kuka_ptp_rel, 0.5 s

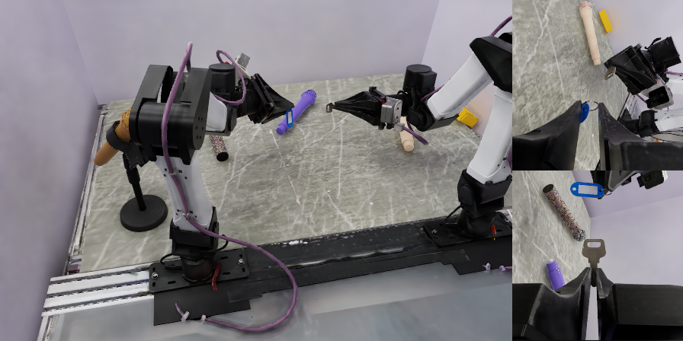R joints 11 94 30 57 -76 -81, 316 -89 165, 7 100 -2, 26 1 97, 6. L joints -20 82 36 34 39 -49, 310 55 186, 49 -86 -15, -42 -38 82, 19. Camera -489 273 687, 75 -13 -65, -18 -98 -1

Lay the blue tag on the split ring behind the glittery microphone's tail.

R: PTP_REL {A1 -5.17, A2 -11.35, A3 -10.12, A4 -7.41, A5 6.31, A6 10.86}
R: GRIP(0.0)
L: PTP_REL {A1 1.34, A2 -6.04, A3 6.64, A4 -30.96, A5 -10.53, A6 17.07}
L: GRIP(13.6)
